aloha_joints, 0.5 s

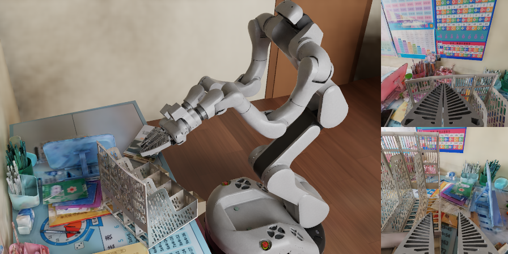R joints -49 2 -18 -114 -4 -56 2, 647 -19 164, 83 26 -49, 31 -95 1, 57. L joints 32 -7 2 -123 1 71 16, 727 251 359, 92 18 -34, 20 -98 0, 0. Camera 1011 1470 1319, -29 -77 -56, -93 36 0
[0.560, -0.121, 0.029, -2.151, 0.020, 1.237, 0.274, 0.00, -0.848, 0.042, -0.322, -1.993, -0.069, -0.971, 0.039, 0.47]

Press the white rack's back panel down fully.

[0.556, -0.104, 0.029, -2.150, -0.007, 1.237, 0.290, 0.00, -0.739, 0.054, -0.325, -1.786, -0.051, -0.871, 0.066, 0.42]
